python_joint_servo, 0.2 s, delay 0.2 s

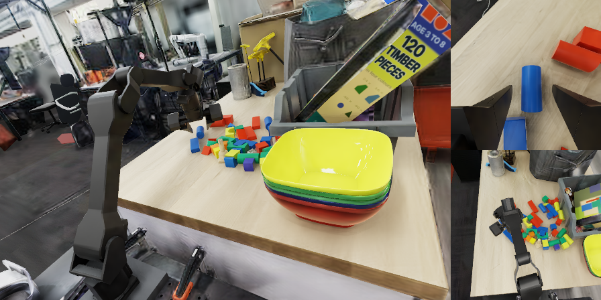R joints 9 127 109 -42 -14 -21, 534 125 31, 44 31 -84, 56 -83 -1, 53. Camera -112 -412 353, 73 51 -46, 46 -86 -21
arm.servo_j([0.156, 2.217, 1.905, -0.739, -0.241, -0.372])
arm.gripper.move(0.053)

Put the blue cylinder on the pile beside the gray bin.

arm.servo_j([0.162, 2.230, 1.901, -0.713, -0.236, -0.359])
arm.gripper.move(0.054)
